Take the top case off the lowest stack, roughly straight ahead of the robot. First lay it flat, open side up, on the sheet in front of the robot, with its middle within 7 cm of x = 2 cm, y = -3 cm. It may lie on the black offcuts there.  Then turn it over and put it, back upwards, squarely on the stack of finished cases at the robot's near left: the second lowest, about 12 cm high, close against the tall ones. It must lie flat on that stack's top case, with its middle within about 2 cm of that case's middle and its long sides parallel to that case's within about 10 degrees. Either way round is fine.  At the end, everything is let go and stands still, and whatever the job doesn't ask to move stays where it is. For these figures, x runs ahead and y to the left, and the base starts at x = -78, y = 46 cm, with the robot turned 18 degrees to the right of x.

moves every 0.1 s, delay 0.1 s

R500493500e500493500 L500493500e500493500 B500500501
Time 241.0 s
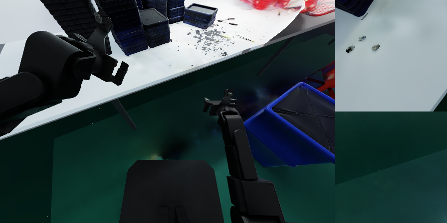C560 R563614334498537593600500502099e575608213 L455558328502561579586539468099e383543267

R500485500e501486500 L501486500e500486500
R500479500e501479500 L501480500e500479500
R500473500e500474500 L501474500e500474500
R500469500e500469500 L501470500e500469500
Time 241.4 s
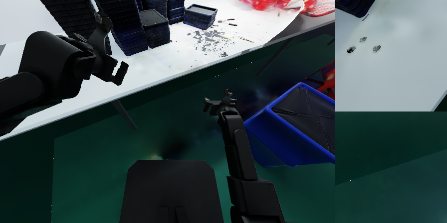C560 R563614334498537593600500502099e575609213 L455558328502561579586539468099e383543267

R500465501e500466500 L501466500e500465500
R499461501e500462500 L501462500e500462500
R499458501e500458500 L501461500e500460499
R499456502e500454500 L500462499e500460497
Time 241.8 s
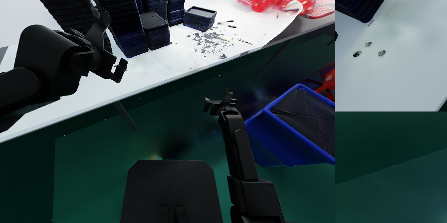C560 R563613333499539592600500502099e575609214 L455555329502561579587538468099e383541268

R499455502e500450500 L500462498e500460495
R499455503e499446499 L501462498e500460494
R499455503e499442498 L502462497e501459493
R499456502e499438497 L502461498e501459492
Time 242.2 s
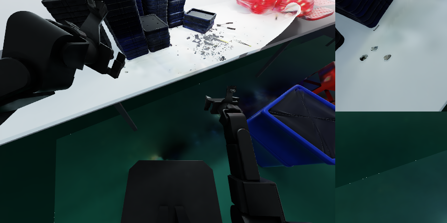C560 R563609333499539592600500501099e576609214 L454551329501561579587538469099e383538269

R499455502e499434496 L501461498e501459490
R499463502e498437495 L501469498e501466489
R499469503e497440494 L501476497e501473488
R499469502e496436493 L501474497e501470488
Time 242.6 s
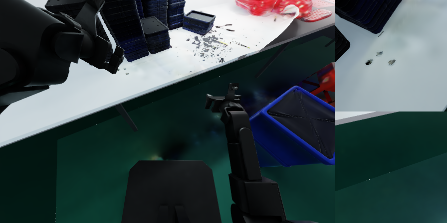C560 R563606333499538593600500501099e576609215 L454549329501561579587539469099e383535270

R499472501e496439493 L501476497e501472488
R499468501e496435493 L502471497e502468488
R500471501e496438493 L501474497e502471489
R499467502e496434493 L502470497e502467488
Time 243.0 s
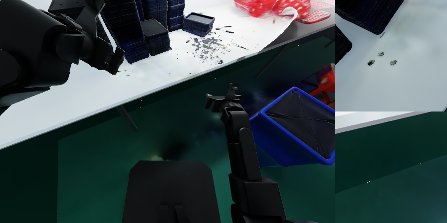C560 R563606333499538592600500501099e576609215 L454549329501561579587539469099e383535270

R500470501e496437493 L501473497e501470488
R499472502e496440493 L501476498e501474488
R500469502e496436493 L501473498e501470488
R500472501e496439493 L501476498e502472488
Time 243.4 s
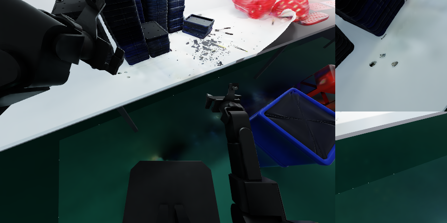C560 R563606333499538593600500501099e576609215 L455550329501562579587539468099e383535270

R500467501e496435493 L501470498e501468488
R500471501e496438493 L501473498e501471488
R500467502e496434493 L501468499e501467488
R500470501e496437493 L501472498e501470488
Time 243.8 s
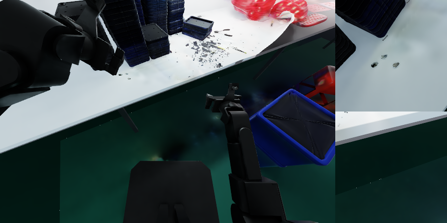C560 R563606333499538592600500501099e576609215 L455549329501561579587538468099e383535270

R500472502e496440493 L501475498e501473488
R500469502e496436493 L501472498e502470488
R500472501e496439493 L501475498e502472488
R500468501e496435493 L501470498e501468488
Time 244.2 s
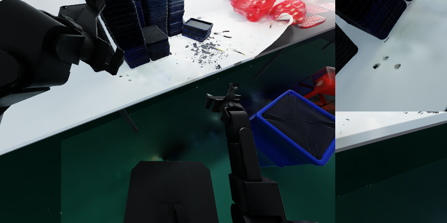C560 R563606333499538593600500501099e576609215 L455549329501561579587538468099e383535270

R500471501e496438493 L501473498e501471488
R500467501e496434493 L501469498e502467488
R500470501e496437493 L501473498e502470488
R499473502e496440493 L501475498e502474488
